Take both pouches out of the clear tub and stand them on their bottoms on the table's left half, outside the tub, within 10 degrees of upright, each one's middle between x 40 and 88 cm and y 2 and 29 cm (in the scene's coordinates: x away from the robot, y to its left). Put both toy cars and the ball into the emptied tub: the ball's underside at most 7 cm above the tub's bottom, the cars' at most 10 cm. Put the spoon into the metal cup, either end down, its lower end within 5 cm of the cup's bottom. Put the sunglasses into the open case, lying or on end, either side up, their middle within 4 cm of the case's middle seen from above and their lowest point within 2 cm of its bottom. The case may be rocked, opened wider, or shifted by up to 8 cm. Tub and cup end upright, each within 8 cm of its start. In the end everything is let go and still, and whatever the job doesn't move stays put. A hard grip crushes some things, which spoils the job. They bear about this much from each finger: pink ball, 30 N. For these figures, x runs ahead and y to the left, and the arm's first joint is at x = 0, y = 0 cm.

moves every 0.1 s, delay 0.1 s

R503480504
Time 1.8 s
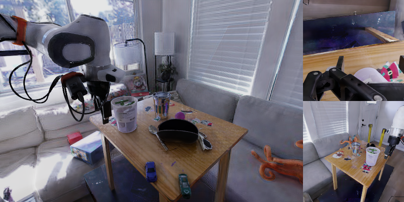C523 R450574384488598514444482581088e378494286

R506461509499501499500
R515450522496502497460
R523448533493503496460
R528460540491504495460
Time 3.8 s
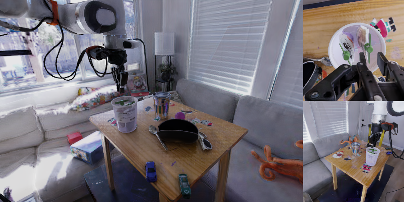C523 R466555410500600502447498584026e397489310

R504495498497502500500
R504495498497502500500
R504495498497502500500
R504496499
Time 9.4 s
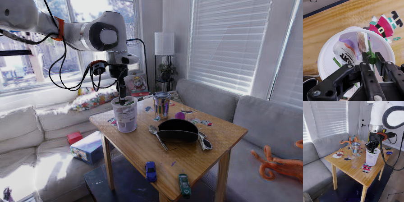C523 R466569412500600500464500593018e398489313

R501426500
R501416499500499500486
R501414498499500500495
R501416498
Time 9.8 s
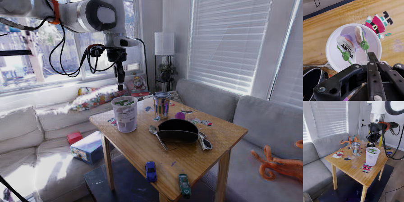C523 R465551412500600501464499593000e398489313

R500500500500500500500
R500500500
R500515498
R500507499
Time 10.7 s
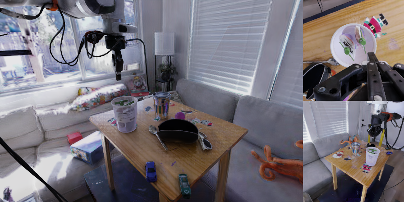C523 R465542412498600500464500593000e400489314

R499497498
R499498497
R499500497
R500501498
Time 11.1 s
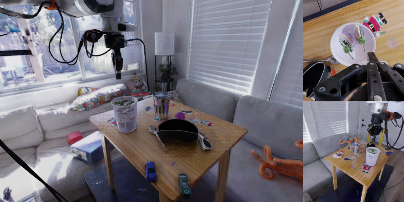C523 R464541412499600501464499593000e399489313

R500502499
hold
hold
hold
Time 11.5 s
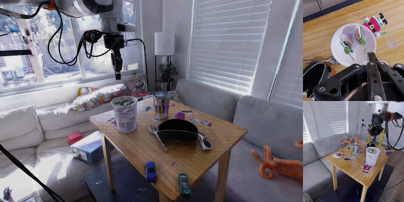C523 R464542412500600501464499593000e398489313

hold
hold
R502510500500492500526
R502521500499484500526
R503530499499477499523
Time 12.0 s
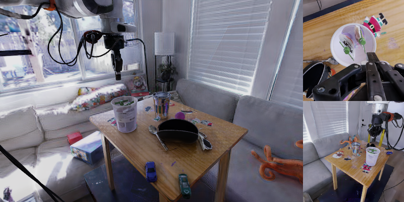C523 R464543412500600501462499592007e398489313

R503535498499473499514
R504537498499471499505
R504537497499471499500
R504536496499477499500
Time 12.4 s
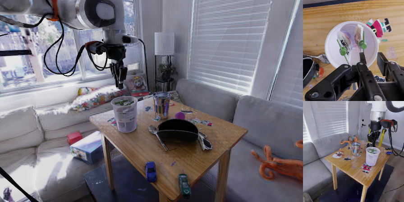C523 R464553413499600501441499581026e399489312

R503533496499484499500
R503529496499490499500
R503524497499492499500
R503519498499494499500
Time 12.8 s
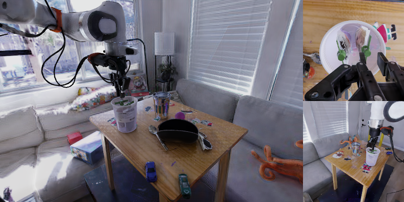C523 R465563412499600500431499572026e399489312

R503515498500494499500
R504512498500495499500
R504510498500495499500
R503509498499496499500
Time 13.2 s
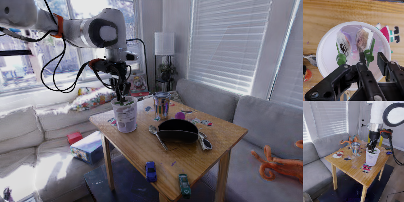C523 R465568412499600500429499571026e399489312

R503509499499496499500
R502510499499496499500
R502508500500496499500
R502506500500496499500
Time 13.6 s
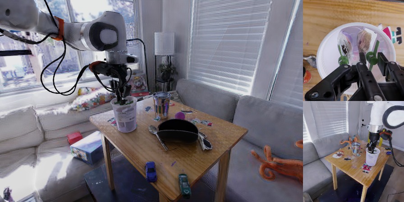C523 R465570412499600500429499571026e399489312

R503503500499496499500
R503501500499496499500
R503500500499496499500
R502500500499496499500
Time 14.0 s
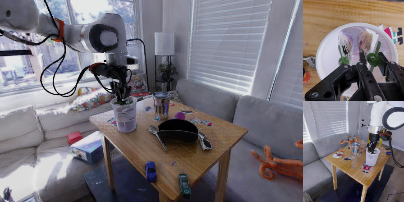C523 R465571412500600500429500570026e399489312

R502500500
hold
hold
hold
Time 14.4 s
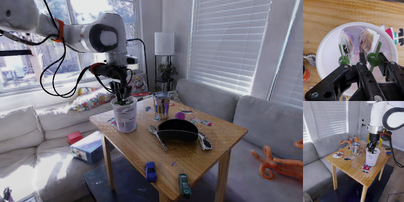C523 R465571411501600500427501568026e399489312

hold
R501500501500501500473
R501500501500501500473
R501500501500501500477
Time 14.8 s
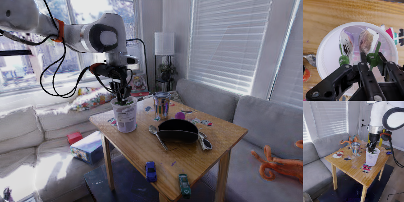C523 R465571411501600500427501568021e399489312

R501500501500501500481
R501500501500501500481
R501500501500501500481
hold
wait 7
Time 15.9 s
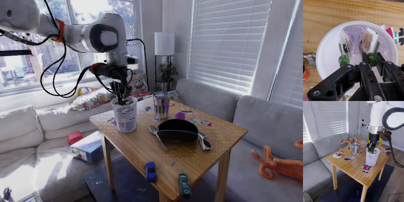C523 R465571412501600500427501568019e399489313

hold
R500496500
R500492500
R499474500
R499458499
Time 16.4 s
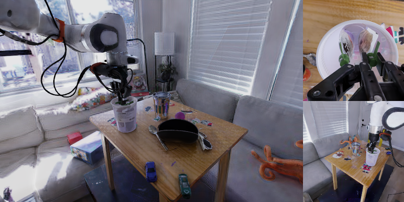C523 R466570412501600500427501569019e399489313

R498444498
R497436497
R496434495
R496435495
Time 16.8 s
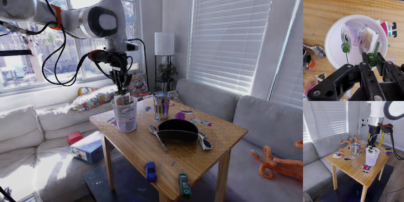C523 R466556413501600501427500569019e399489313

R496436495
R496437495
R497456497
R498474498
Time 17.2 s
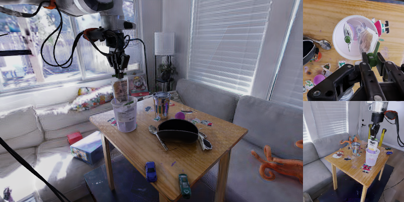C523 R466538412502600501427500569019e399489313

R499490499
R498497498498499502490
R498498498
R497497496
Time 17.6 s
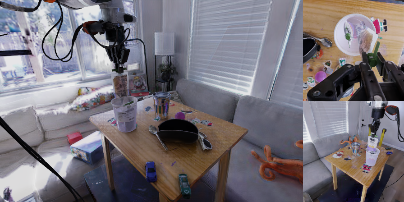C523 R466535412501600501427500569019e401489314

R497495497
R497496498
R498497499
hold
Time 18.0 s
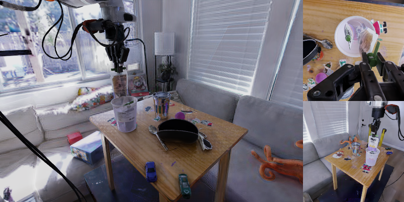C523 R466533412501600500427501569019e401489315

hold
hold
hold
hold
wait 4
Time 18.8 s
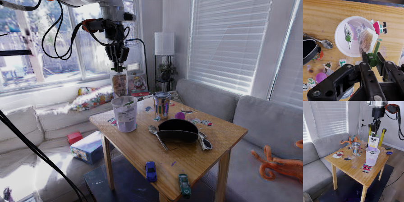C523 R466533412501600500427501568019e401489315

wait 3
R494497513
R489493527
R484489539
R488490533
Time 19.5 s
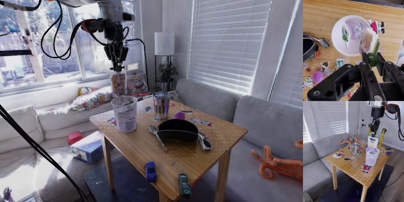C523 R463533415501600500426500567019e402490316

R489498535
R491506536499504500490
R489512541499504500490
R492523536499504499490
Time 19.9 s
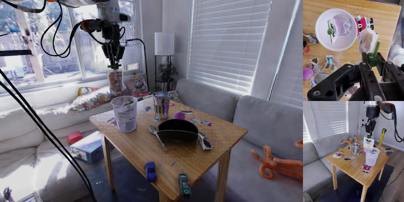C523 R458533425499600500425499566019e405491322

R496533529500503499490
R500540522500503498490
R503532513501504498490
R503535507501504497490
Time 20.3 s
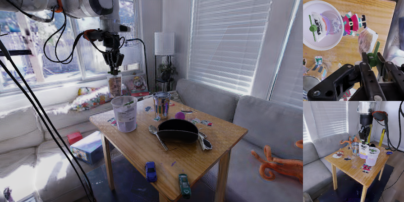C523 R456543433498600499425499566019e407492327

R502537504501504497490
R501543502501503497490
R500535500501503497490
R500533499501503497490
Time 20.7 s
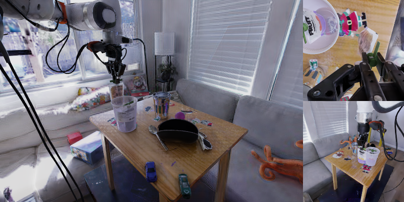C523 R456554435497600499425499566019e408492328

R500529498501503497490
R500526498502503497490
R500523498502503497490
R500519498502503497490
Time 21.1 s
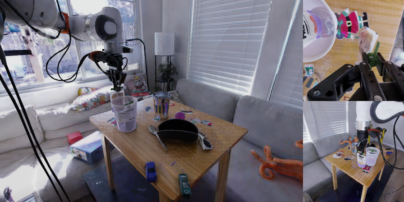C523 R456563435497600498425499566019e408492328

R500515497502503497490
R500512497502503497490
R501510498501503497490
R501508497501503497490
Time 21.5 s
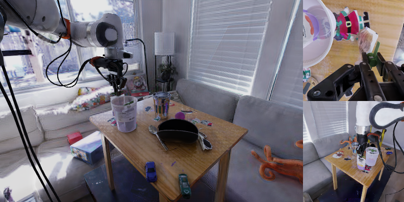C523 R456569435497600498425499566019e408492328

R501508498502503497490
R501509499502503497490
R501506498502503497490
R501503498501503497490
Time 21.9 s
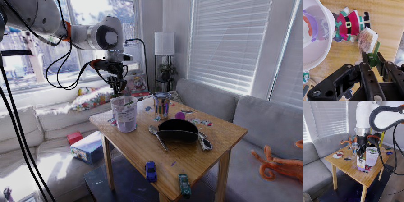C523 R456571435497600499425499566019e408492328

R501501498501503497490
R501501498501503497490
R501501498501503497490
R501501498501503497490
R501501498501503497490
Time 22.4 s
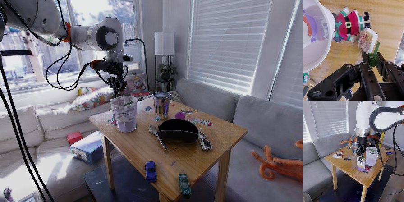C523 R456572435498600499425499567019e407492327

R501501497501502498490
R501501497
R501500498
hold
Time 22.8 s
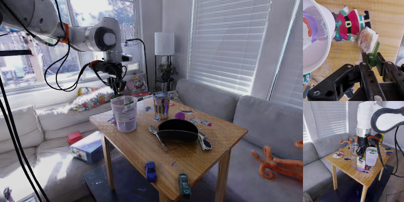C523 R456572435500600500427500568019e407492326

hold
hold
hold
R501500499500500500517
R501500499500500500517
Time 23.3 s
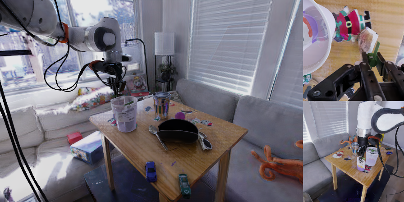C523 R456572435500600500427500568019e406492326

R501500499500500500517
R500500500500500500509
hold
hold
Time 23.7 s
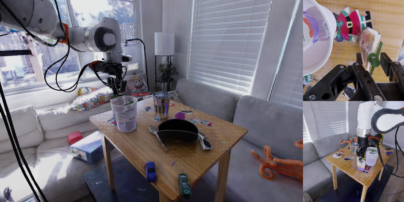C523 R456572434500600500427500568036e406492326

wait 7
R501480498
R503459496
R508444486500501500490
R514436476499501501490
R520448466499501501493
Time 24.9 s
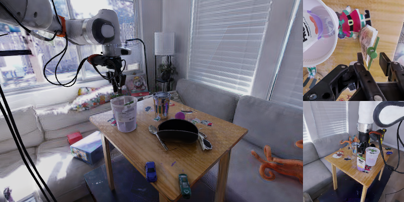C523 R457562433502600501428500569029e405491324

R523462462
R521477463498500503500
R521488462498499503500
R519495462498499503500
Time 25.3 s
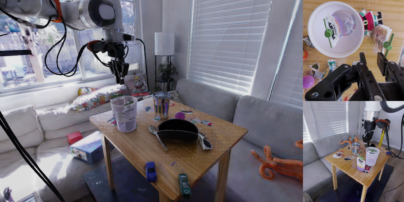C523 R464550423503600501430502571025e403490319

R518500463499499503500
R511502470499499503500
R507506474499498503500
R504508478499498503500
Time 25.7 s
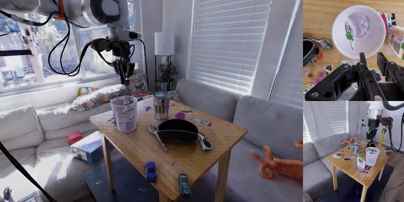C523 R471549414503600500431502573025e402490315

R503510481500498503500
R504509483500498503500
R504508486501498502500
R504507489501498502500
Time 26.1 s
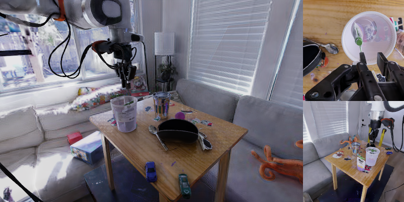C523 R473551409502600498432502573025e401489313

R504506491502498502500
R504506491502497501500
R504506492502497501500
R503505493502497501500
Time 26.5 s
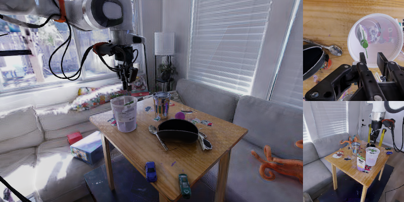C523 R474552406502600498432502573025e400489312

R501504495501498502500
R501503497501498502500
R500502499501498502500
R500502499501498502500
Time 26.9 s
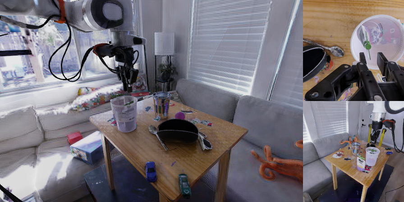C523 R475553405502600498432502574025e399489312

R500501500502497501500
R500501500502497501500
hold
hold
hold
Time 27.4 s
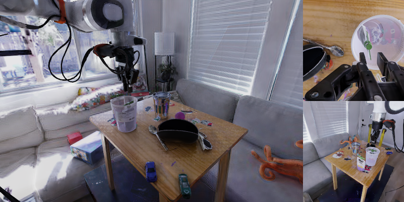C523 R475553404501600499431502572025e399489311

hold
hold
hold
hold
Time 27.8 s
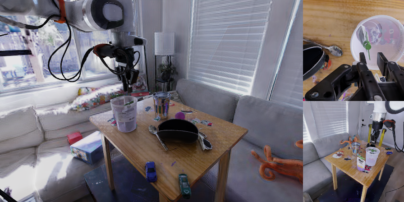C523 R475553404501600500430500572025e399489311

hold
R498514501499502500500
R497525503499504500500
R496529503499504501500
R496529503499504500500
R497526503500504500500
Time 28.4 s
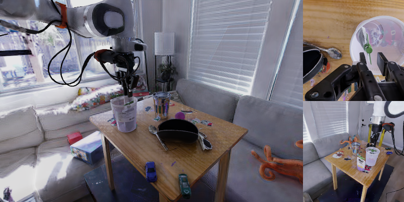C523 R474559404500600500431500572025e399489311

R498522504500504500500
R497518503499504500500
R498515503499503500500
R498512504499503499500
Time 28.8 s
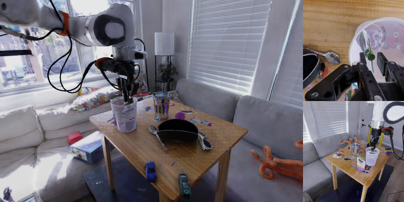C523 R474566404500600500431500573025e399489311

R499509504499503499500
R498509504499503499500
R498509504499503500500
R499510504
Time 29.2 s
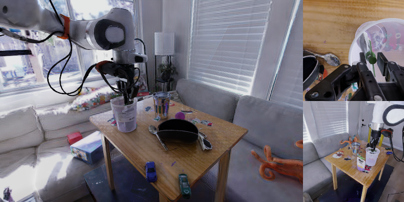C523 R474569404500600500431500573025e399489311

R499508504
R499506505
R499503505
R499502505
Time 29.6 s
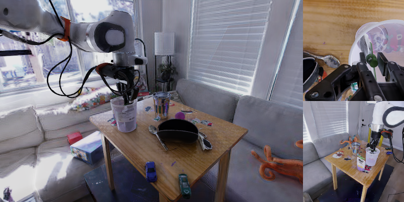C523 R474570404500600500431500573025e399489311

R499502505
R499502505
R500501504
R501501503
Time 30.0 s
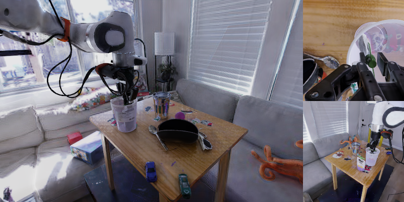C523 R473571405500600500433500574025e399489311

R502499502
R502498501
R502498501
R502498500
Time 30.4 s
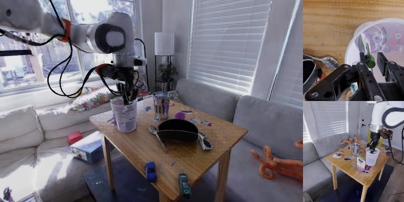C523 R473571405500600500433500575025e400489312

hold
hold
hold
hold
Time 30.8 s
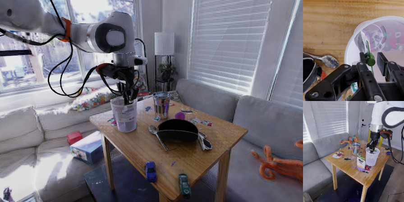C523 R474571406500600500433500575025e400489312

hold
hold
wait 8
R500500500500500500474
R500500500500500500474
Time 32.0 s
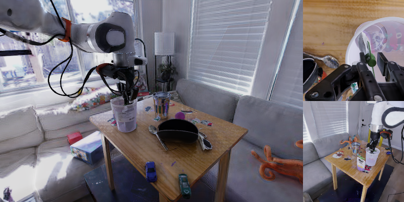C523 R474571405500600499433500575024e400489312

R500500500500500500477
R500500500500500500482
R500500500500500500482
R500500500500500500482
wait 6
R500496500
R500492500
R500474501
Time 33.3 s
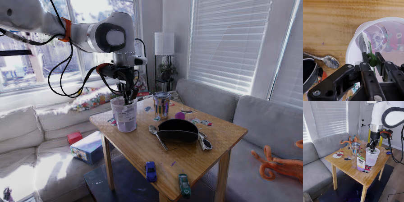C523 R474571405500600499433500575018e400489312

R500458501
R500445501
R500438501
R500437501
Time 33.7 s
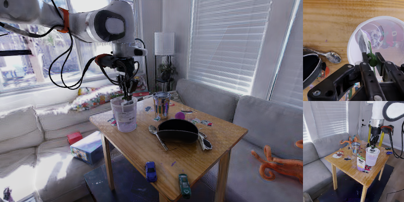C523 R474560405499600499433501575018e400489312

R499437501
R499438501
R500439502
R501458504
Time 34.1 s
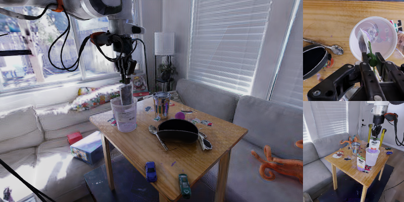C523 R473542404500600499433501575018e400489312

R503476506
R503492507
R503500506
R502501505
